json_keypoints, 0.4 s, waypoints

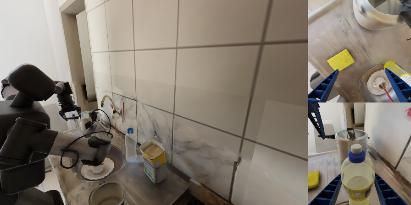R 407 219 171, 34 90 -29, 94 -35 1, 59. L 300 388 210, 20 7 -98, 87 -47 14, 98. Camera 16 -883 698, 66 69 -30, 73 -69 0
{"right": {"points": [366.6, 111.2, 206.0, 370.0, 232.5, 170.8, 443.9, 204.9, 171.5]}, "left": {"points": [276.1, 379.9, 327.1, 350.9, 359.9, 218.1, 248.7, 415.7, 201.3]}}

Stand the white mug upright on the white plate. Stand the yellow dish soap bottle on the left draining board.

{"right": {"points": [384.1, 162.7, 212.9, 424.9, 270.9, 175.5, 457.8, 251.8, 175.5]}, "left": {"points": [276.2, 379.8, 327.2, 351.0, 359.8, 218.2, 248.7, 415.8, 201.4]}}
